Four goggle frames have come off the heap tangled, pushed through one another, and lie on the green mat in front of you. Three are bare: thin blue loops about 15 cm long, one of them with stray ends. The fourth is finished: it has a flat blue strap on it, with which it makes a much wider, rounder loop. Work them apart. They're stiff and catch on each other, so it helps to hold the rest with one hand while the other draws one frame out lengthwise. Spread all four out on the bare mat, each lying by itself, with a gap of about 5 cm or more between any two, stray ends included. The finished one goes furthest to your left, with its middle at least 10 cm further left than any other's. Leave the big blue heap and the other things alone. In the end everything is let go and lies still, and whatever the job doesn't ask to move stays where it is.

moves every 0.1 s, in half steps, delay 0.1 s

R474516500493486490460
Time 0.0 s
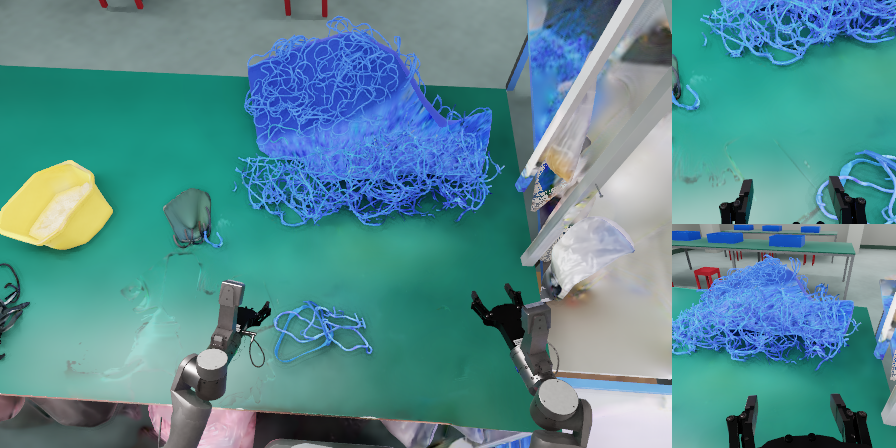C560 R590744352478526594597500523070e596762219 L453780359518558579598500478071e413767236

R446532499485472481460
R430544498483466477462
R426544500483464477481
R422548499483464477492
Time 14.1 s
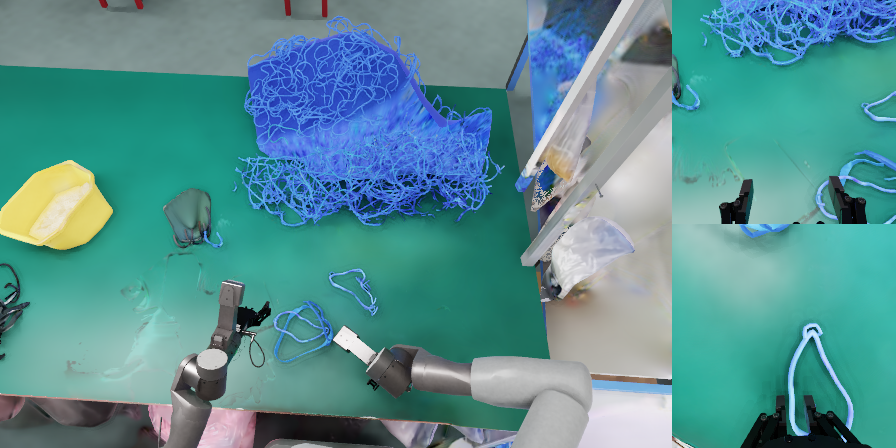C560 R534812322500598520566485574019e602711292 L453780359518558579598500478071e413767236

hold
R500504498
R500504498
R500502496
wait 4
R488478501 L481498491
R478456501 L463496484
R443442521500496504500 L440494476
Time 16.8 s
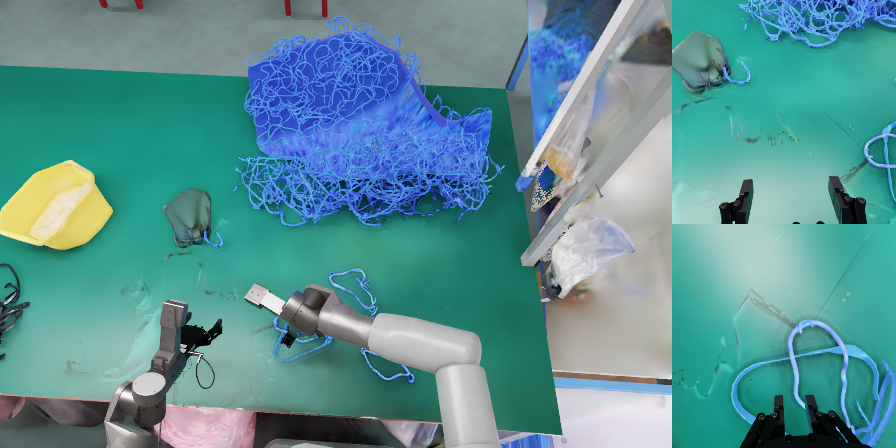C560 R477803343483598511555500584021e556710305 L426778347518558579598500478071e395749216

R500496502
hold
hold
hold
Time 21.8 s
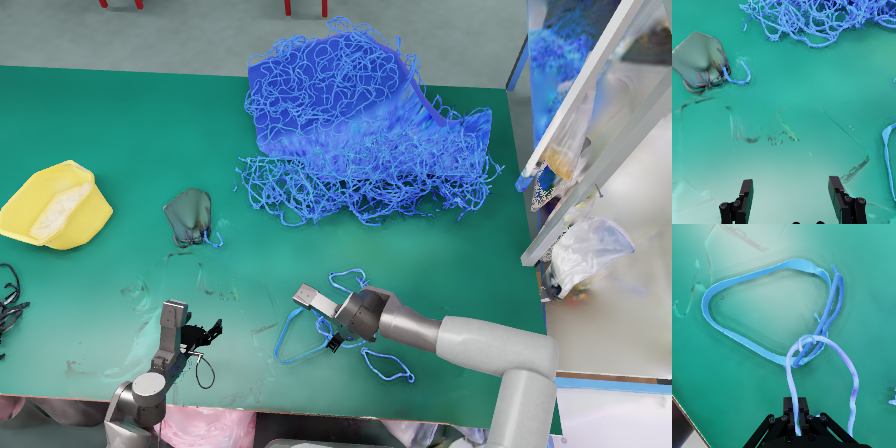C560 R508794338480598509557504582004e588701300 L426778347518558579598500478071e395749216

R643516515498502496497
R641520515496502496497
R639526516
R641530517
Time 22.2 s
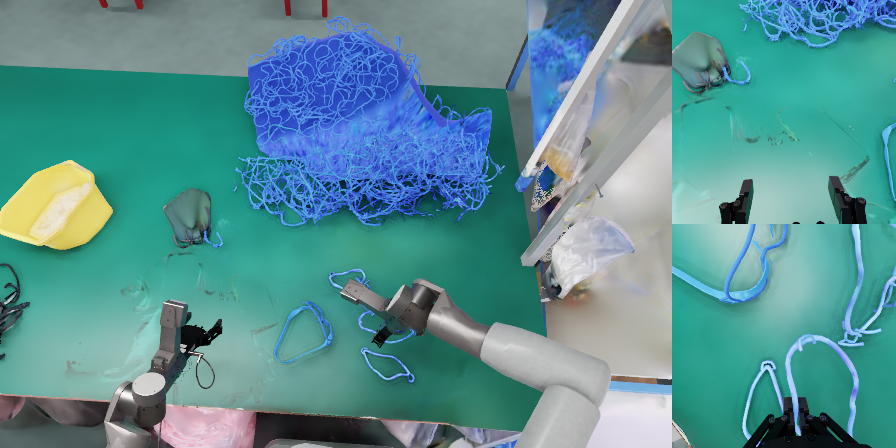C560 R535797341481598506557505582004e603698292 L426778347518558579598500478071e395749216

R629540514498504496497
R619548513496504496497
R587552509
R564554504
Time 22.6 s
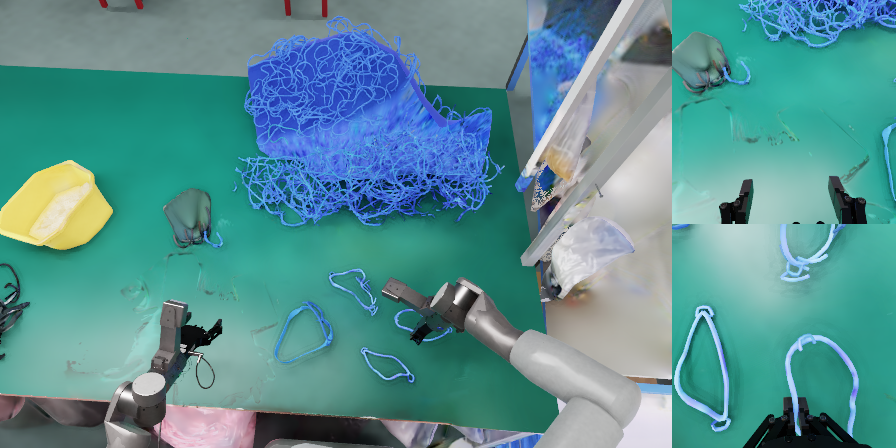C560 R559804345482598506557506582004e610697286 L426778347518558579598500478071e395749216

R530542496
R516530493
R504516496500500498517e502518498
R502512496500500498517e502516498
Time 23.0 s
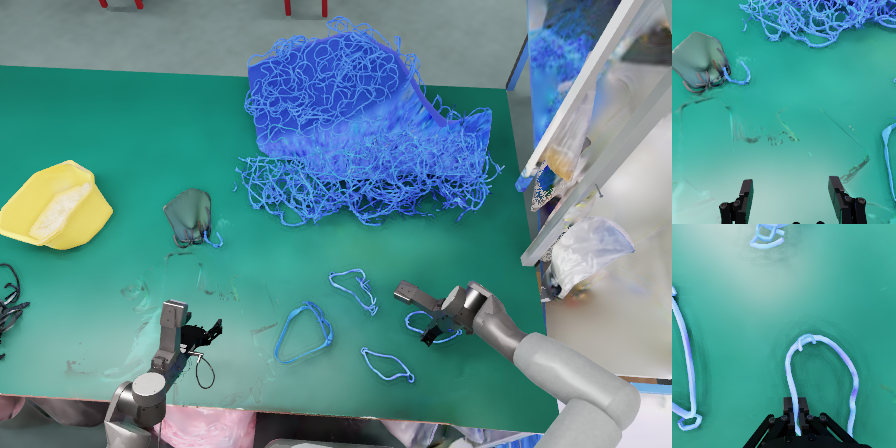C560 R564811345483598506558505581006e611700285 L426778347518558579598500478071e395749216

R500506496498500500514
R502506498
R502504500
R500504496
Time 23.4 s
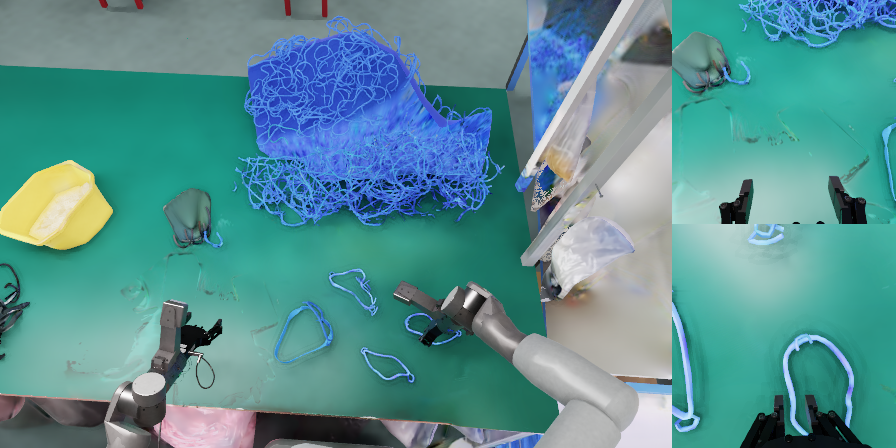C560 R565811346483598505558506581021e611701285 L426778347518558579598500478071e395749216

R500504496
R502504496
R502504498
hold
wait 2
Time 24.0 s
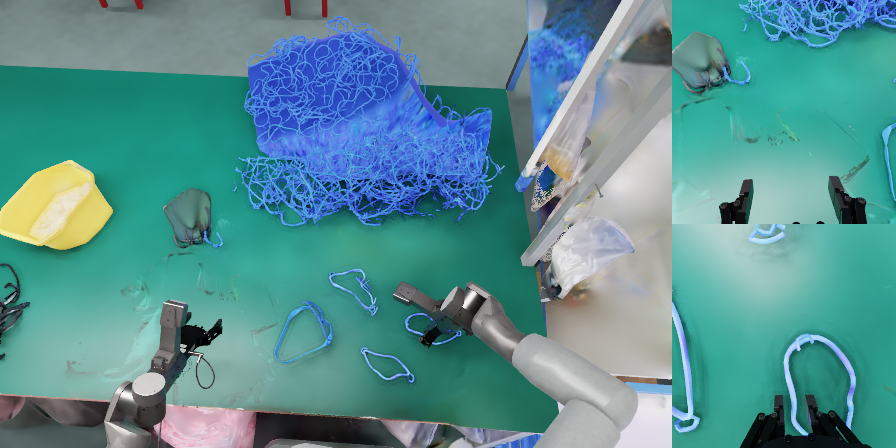C560 R565812345483598505558506581021e611701285 L426778347518558579598500478071e395749216

hold
R504476498
R508450498
R516422499502500500520
R522408497504500500520
R532406492504502502540
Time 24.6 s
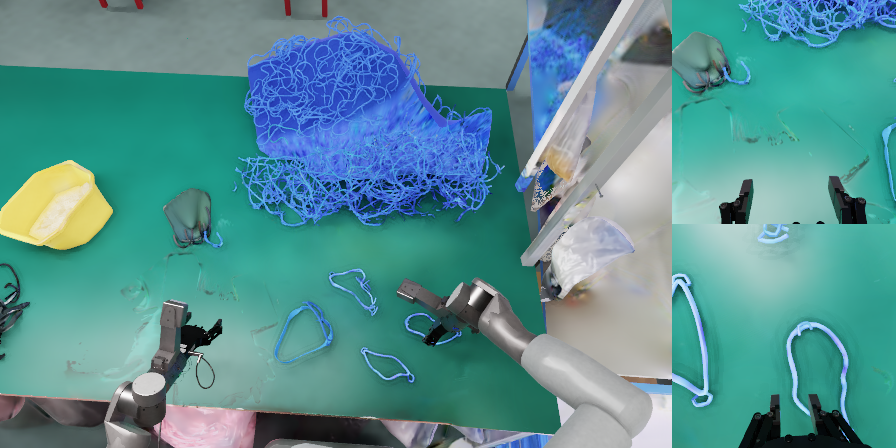C560 R567802343484599504558506581033e614696282 L426778347518558579598500478071e395749216

R539410486502502502533
R528446492502500500521
R508478502502500500506e511502485
Re506510496
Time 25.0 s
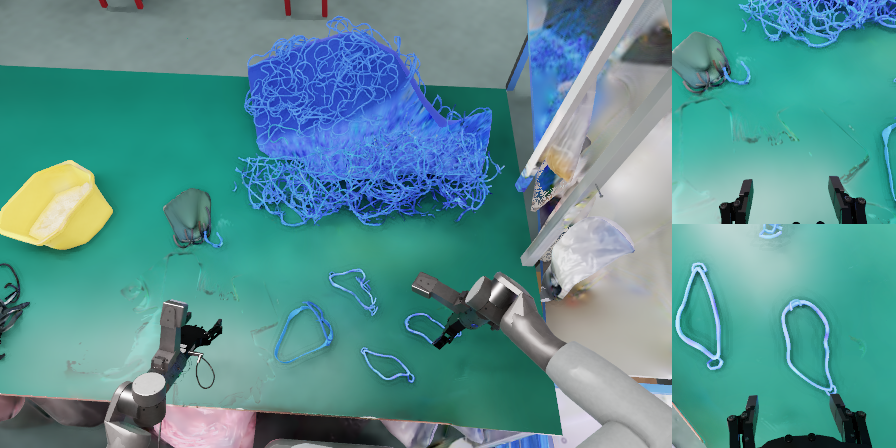C560 R572789341484599505558506581070e619690274 L426778347518558579598500478071e395749216

hold
hold
hold
hold
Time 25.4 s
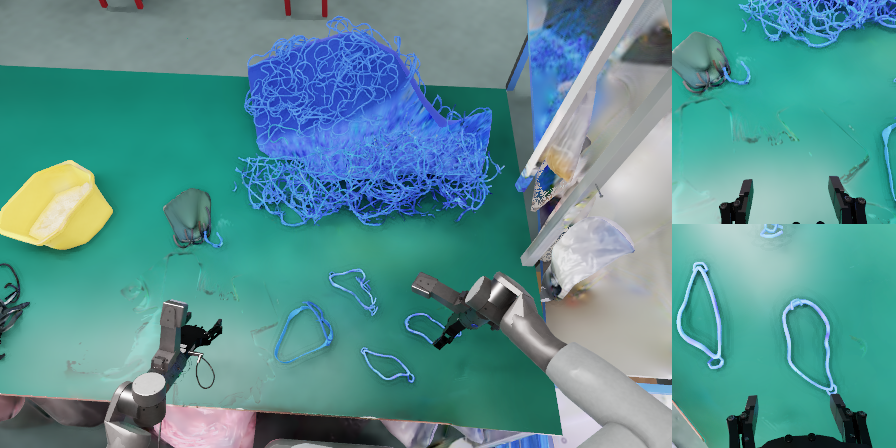C560 R572789341484599504558506581070e619691274 L426778347518558579598500478071e395749216

hold
hold
hold
hold
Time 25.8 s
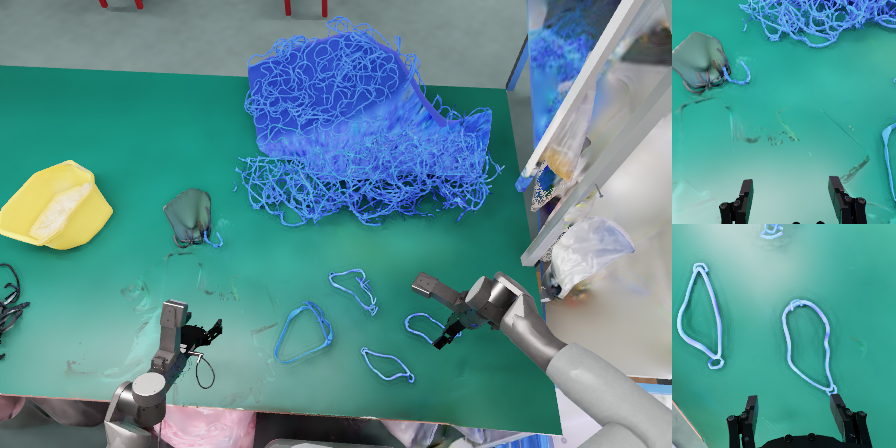C560 R572788341483599505558506581070e620691274 L426778347518558579598500478071e395749216

hold
hold
hold
hold
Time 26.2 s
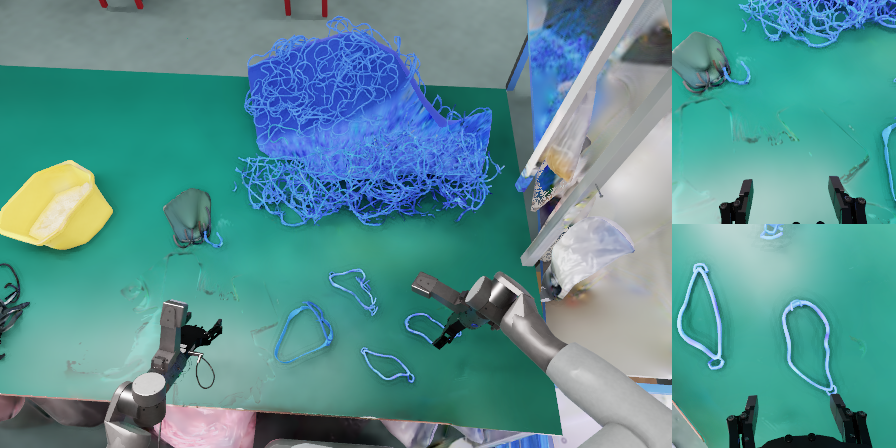C560 R572788341483599505558506581070e620691274 L426778347518558579598500478071e395749216

hold
hold
hold
hold
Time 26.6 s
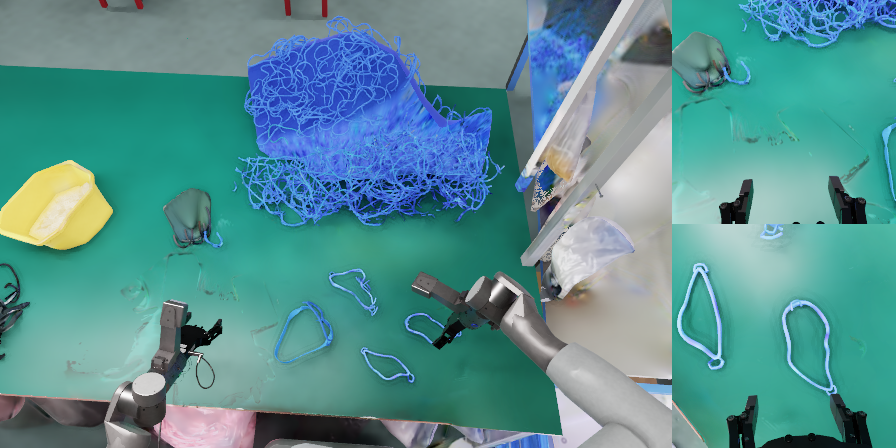C560 R572788341483599505558506581070e620691274 L426778347518558579598500478071e395749216

done
